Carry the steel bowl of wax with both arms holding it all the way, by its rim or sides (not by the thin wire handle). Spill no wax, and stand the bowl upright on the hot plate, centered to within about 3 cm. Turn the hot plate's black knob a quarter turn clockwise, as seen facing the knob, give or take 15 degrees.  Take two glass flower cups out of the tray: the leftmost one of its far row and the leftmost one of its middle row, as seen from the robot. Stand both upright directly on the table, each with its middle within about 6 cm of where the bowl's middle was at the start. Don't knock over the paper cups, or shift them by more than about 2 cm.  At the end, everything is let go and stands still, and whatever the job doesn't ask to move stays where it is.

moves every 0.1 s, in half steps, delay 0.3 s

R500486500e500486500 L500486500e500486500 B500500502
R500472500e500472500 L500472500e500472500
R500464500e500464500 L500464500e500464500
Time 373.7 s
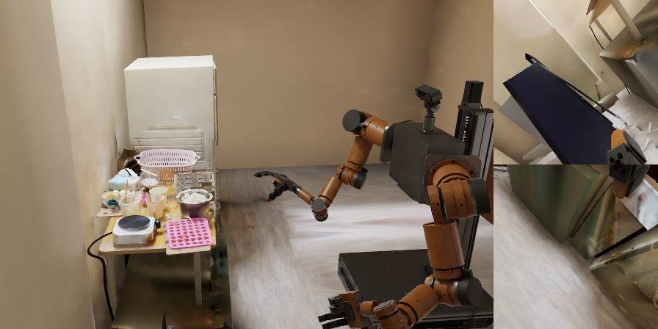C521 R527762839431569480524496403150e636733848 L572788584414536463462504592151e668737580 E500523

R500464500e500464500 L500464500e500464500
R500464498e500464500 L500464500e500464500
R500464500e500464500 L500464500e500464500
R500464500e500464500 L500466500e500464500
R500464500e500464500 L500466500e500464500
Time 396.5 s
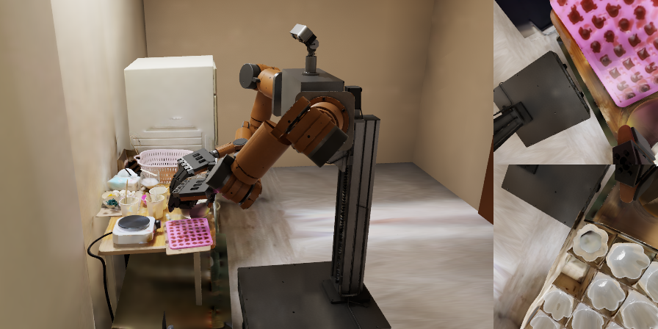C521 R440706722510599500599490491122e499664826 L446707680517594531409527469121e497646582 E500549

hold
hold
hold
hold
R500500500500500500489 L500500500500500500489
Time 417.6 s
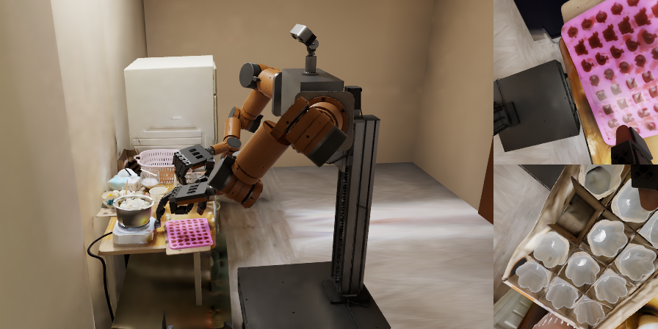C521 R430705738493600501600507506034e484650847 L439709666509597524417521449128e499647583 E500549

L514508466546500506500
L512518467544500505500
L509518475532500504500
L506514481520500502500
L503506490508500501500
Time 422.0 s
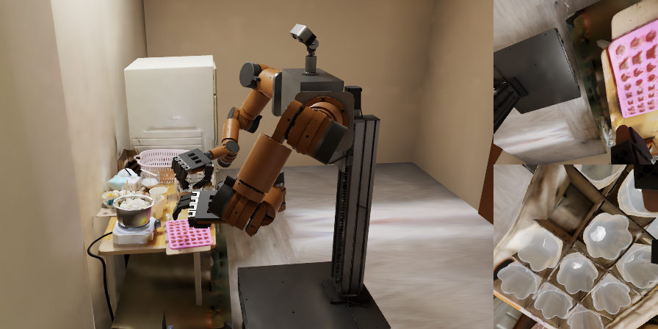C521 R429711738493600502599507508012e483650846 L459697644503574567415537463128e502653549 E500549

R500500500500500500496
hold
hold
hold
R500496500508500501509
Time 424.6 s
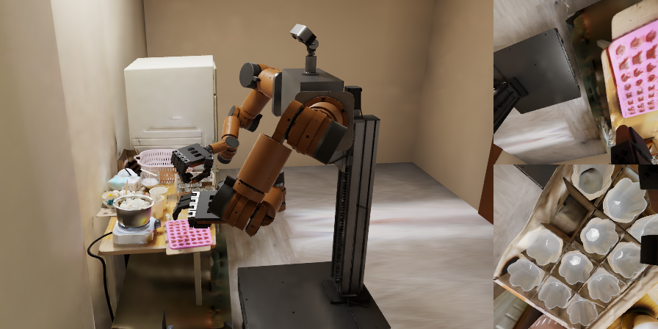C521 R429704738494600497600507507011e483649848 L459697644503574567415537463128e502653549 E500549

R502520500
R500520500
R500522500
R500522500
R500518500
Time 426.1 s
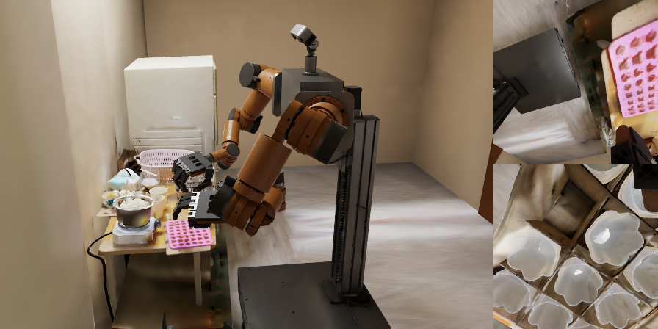C521 R429715738493600500600507507025e484651845 L459697644503574567415537463128e502653549 E500549

R500502500500500500486
hold
hold
hold
hold
hold
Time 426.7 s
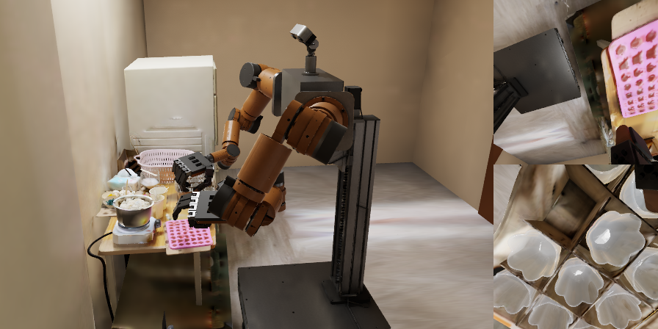C521 R429715738493600500600507507012e484651845 L459697644503574567415537463128e502653549 E500549

hold
R498498502502500500500
R498494502504498502500
R500488500
R500482500
R500484500
R500488500
R500494500
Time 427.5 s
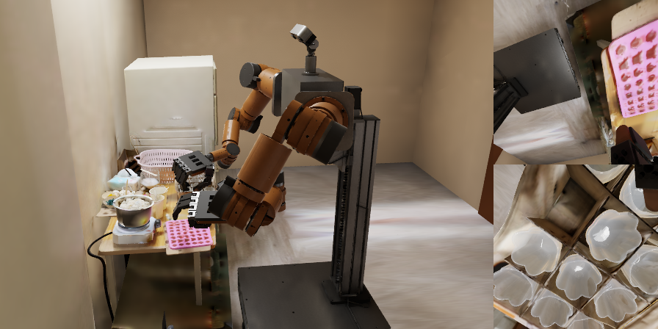C521 R429713739492600502599508508012e484651845 L459697644503574567415537463128e502653549 E500549

hold
hold
hold
R500500500500500500495
R500500500500500500495
R500500500500500500496
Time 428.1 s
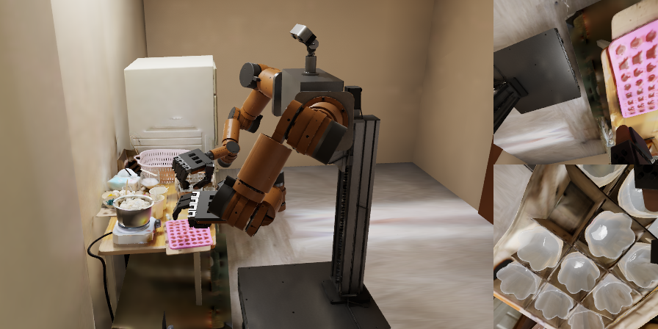C521 R429711739492600502599508508012e484650846 L459697644503574567415537463128e502653549 E500549

hold
hold
hold
R500496498508500501509
R498490498518500500500
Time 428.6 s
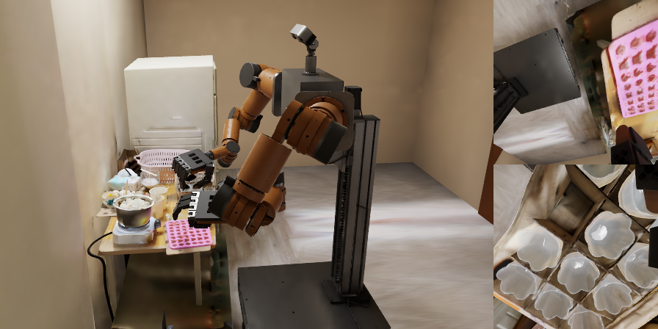C521 R429711739492600502599508508000e484650846 L459697644503574567415537463128e502653549 E500549

R500490496512500499500
R502490496
R500492498476502495500
R500492498451502490500
R497496506470500496500
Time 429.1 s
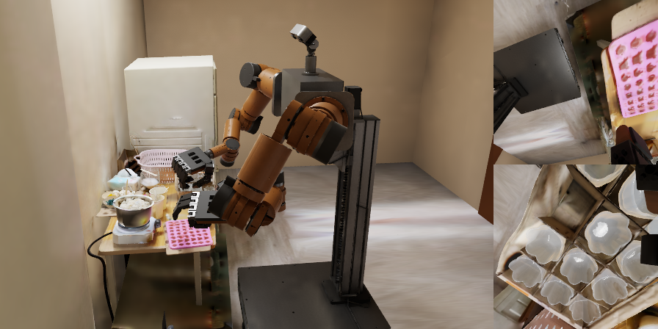C521 R429710738491599510599508509001e484651845 L459697644503574567415537463128e502653549 E500549

R497498508494498501500
hold
hold
hold
hold
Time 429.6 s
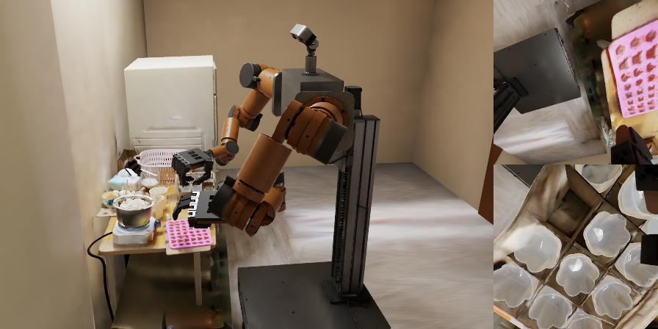C521 R429708738496599487600505507001e484649849 L459697644503574567415537463128e502653549 E500549

R500496500512502503500
R500492500524502505500
R504486497510500501500
R502482496496500498500
R500486500
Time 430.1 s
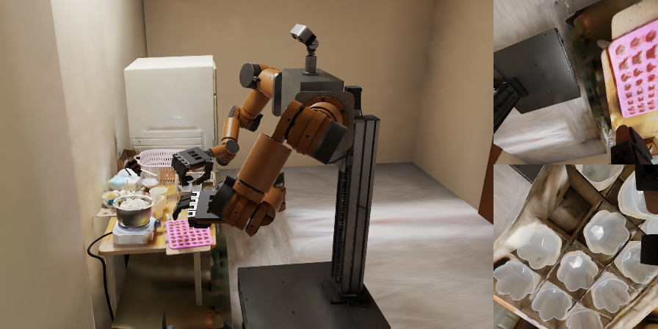C521 R429708739493600495600507507001e484649849 L459697644503574567415537463128e502653549 E500549

R500486500
R500492500
hold
hold
hold
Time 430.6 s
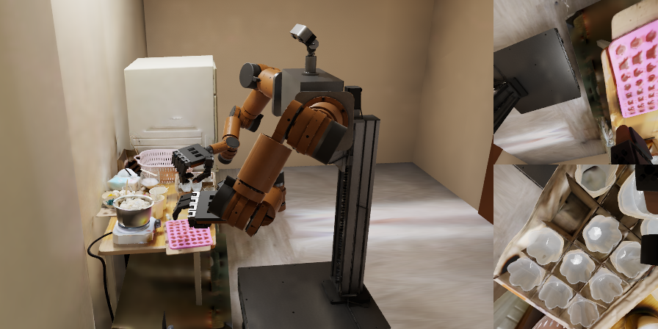C521 R429704738494600496600506507001e485649849 L459697644503574567415537463128e502653549 E500549

R500492500
R500484500
R500470498
R500456496
R508468471498500502500
R515484445
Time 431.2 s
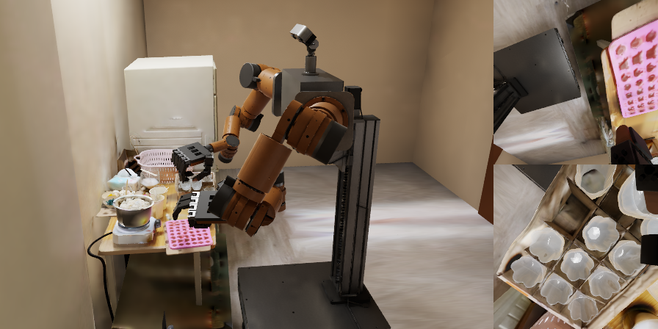C521 R429701738494600496600506507001e485649849 L459697644503574567415537463128e502653549 E500549

R519494428498500504500
R520498420
R520500418498500504500
R520498418
R520498418498498504500
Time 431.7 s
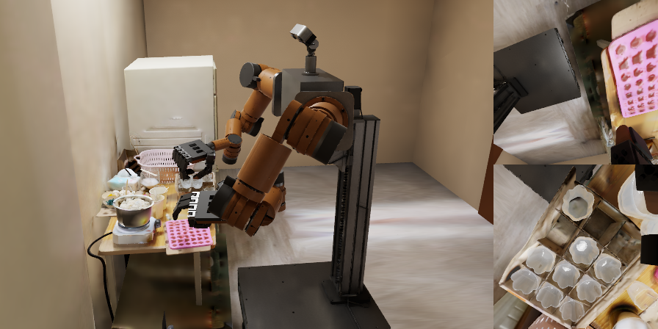C521 R432696727492600495599509506001e485654840 L459697644503574567415537463128e502653549 E500549

R520500418496498503500
R516518433
R513532447498500502500
R508546471
R503554488
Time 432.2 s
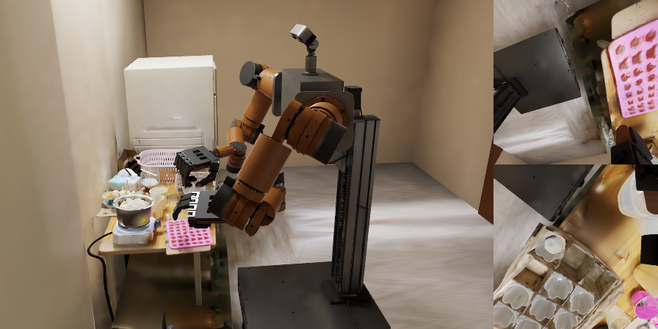C521 R437697706489599493599512506001e486661821 L459697644503574567415537463128e502653549 E500549

R500552498
R500546500
R500532500
R500522500
R500516500
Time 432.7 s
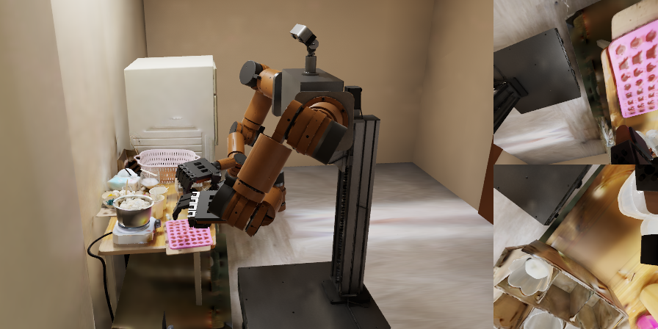C521 R438708700488599492599512506001e487662813 L459697644503574567415537463128e502653549 E500549

R500514500
R500508500
hold
hold
hold
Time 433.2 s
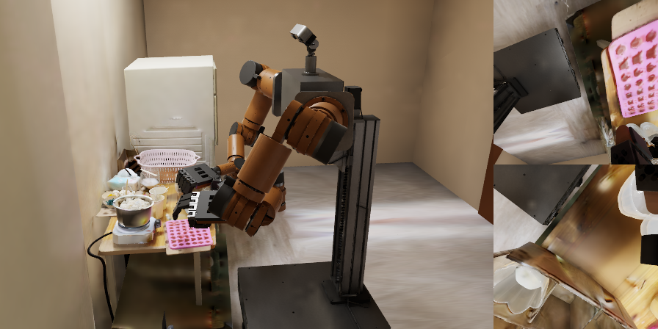C521 R438714700488599492599512506001e487662811 L459697644503574567415537463128e502653549 E500549

R500496500500500502514
R500494500500500502510
R500494500500500500509
R502492500500500500505
R502492500500500500512
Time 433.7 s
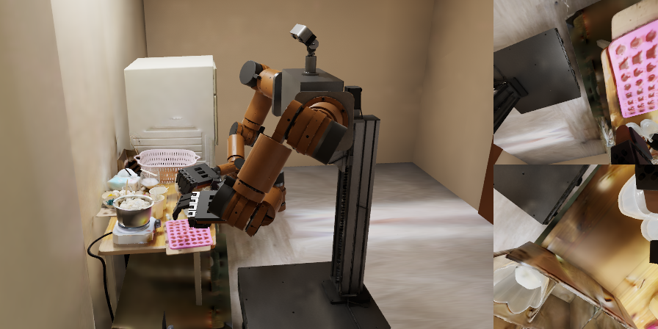C521 R438714700487599492599513506010e487662811 L459697644503574567415537463128e502653549 E500549

R502492500500500500509
R502492500
R502492500
R502496500
hold
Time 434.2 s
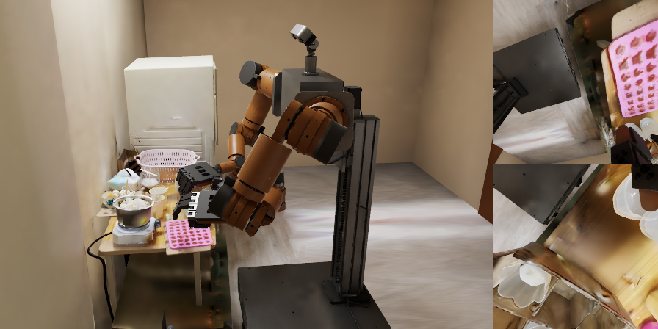C521 R439712700487599492599514506029e487662812 L459697644503574567415537463128e502653549 E500549

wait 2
R500490500
R500480500
R502462500
R502450500
R506448513
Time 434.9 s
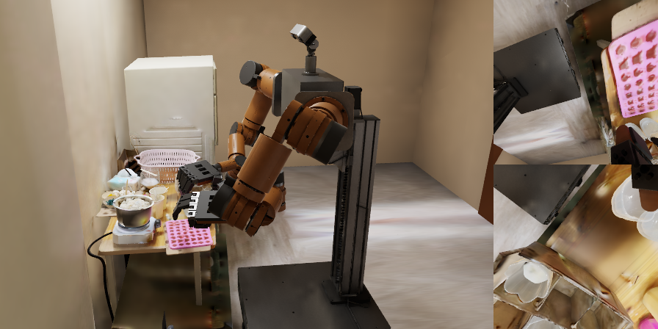C521 R439710700487599492599514506028e488662813 L459697644503574567415537463128e502653549 E500549

R513450524
R524458549500500498507
R533464573500500498507
R538466583500500498508
R540466586500500500506
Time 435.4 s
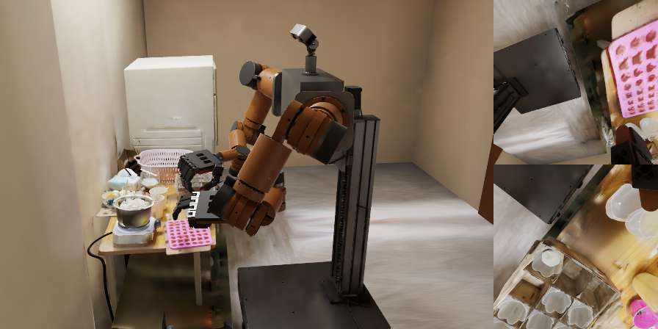C521 R441697704487599493599514507031e489662819 L459697644503574567415537463128e502653549 E500549

R535472575500500500505
R530478564
R519484545
R511490528
R505496511e517498512
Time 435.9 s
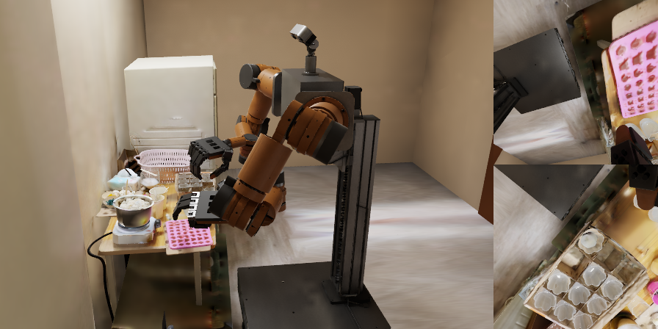C521 R451688724487599493599513507044e494659838 L459697644503574567415537463128e503653549 E500549

R502500502e514502502
hold
hold
hold
hold
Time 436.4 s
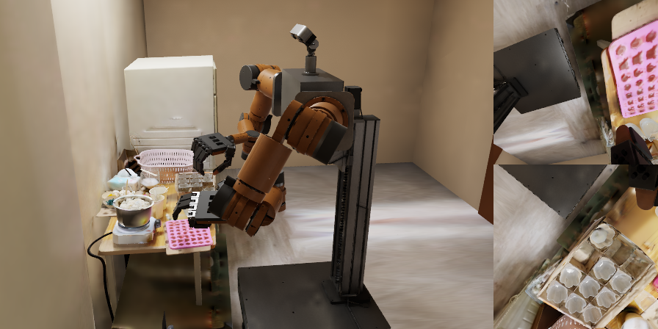C521 R453686729487599493599513507045e498657844 L459697644503574567415537463128e502653549 E500549

hold
hold
hold
hold
hold
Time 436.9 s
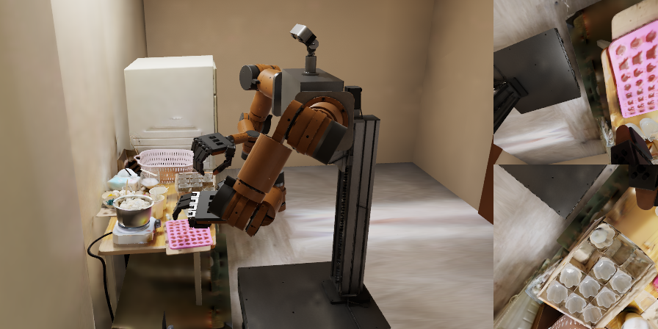C521 R453686729487599493599513507045e498657844 L459697644503574567415537463128e502653549 E500549

hold
hold
hold
hold
hold
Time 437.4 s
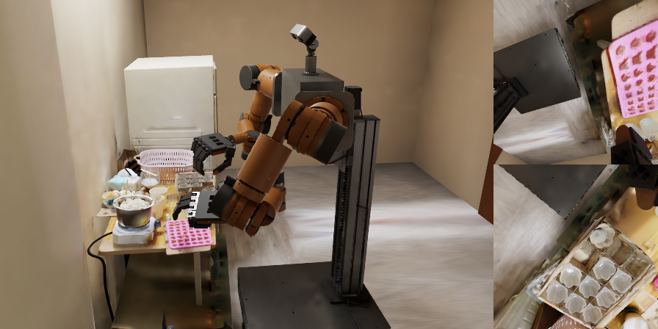C521 R453686729487599493599513507045e498657844 L459697644503574567415537463128e502653549 E500549

done
